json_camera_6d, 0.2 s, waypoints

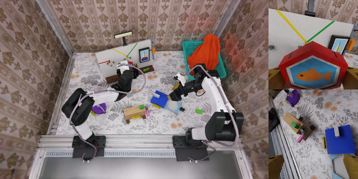R 215 18 843, -71 28 64, 49 -46 74, 86. L -38 -144 941, 4 -75 66, 96 -17 -24, 72. Camera 949, -3 -49 -87
{"right": {"position": [0.215, 0.018, 0.843], "rotation": [-0.503, -0.843, -0.190, 0.487, -0.458, 0.743], "gripper": 0.086}, "left": {"position": [-0.038, -0.144, 0.941], "rotation": [-0.290, -0.642, -0.710, 0.956, -0.166, -0.240], "gripper": 0.072}}

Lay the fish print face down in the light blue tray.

{"right": {"position": [0.185, -0.005, 0.819], "rotation": [-0.435, -0.897, -0.079, 0.476, -0.304, 0.825], "gripper": 0.088}, "left": {"position": [-0.024, -0.132, 0.910], "rotation": [-0.371, -0.626, -0.686, 0.906, -0.081, -0.416], "gripper": 0.061}}
